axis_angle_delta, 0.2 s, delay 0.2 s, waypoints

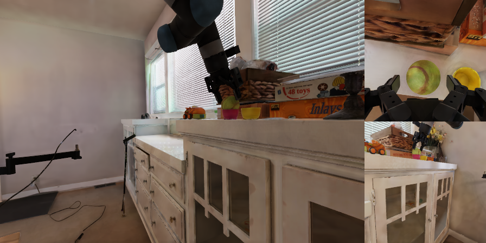R 768 -76 75, 41 -6 -91, -13 -99 1, 78. Camera 233 -449 14, 65 76 -3, 76 -65 -3

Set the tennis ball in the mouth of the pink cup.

position: -3.3 0.5 7.4; rotation: 0.45 -0.89 0.10 0.5; gripper: 7.8
